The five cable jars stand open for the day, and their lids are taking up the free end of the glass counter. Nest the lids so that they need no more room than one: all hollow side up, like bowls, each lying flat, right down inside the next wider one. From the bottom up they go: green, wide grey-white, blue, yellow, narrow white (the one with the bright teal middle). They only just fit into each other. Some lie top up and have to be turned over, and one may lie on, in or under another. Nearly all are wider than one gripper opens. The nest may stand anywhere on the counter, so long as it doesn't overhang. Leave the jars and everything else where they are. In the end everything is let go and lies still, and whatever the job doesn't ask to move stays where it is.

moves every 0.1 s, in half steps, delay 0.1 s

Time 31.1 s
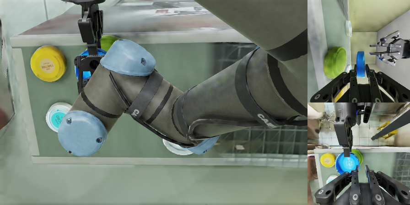C614 R456708179500600501600500504026 L442717186504500400499400500031

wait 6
R496512498
R493522497
R492524498
R496526500
R500528500
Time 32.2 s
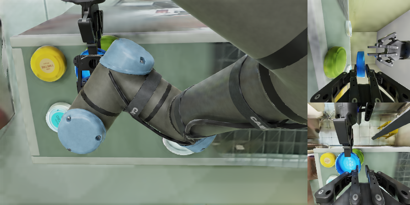C614 R454710178500600500600500504026 L442717186504500400499400500031

R502532501
R504524502
R502514501501500498474
R502508501501500498474
R502504501501500498476
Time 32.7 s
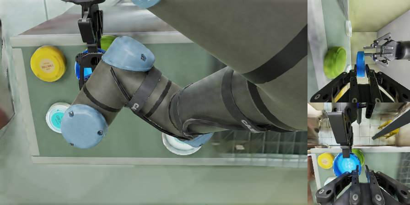C614 R454714178500600500600500504008 L442717186504500400499400500031

R503504504500500500492
R501504503
R501504503
hold
hold
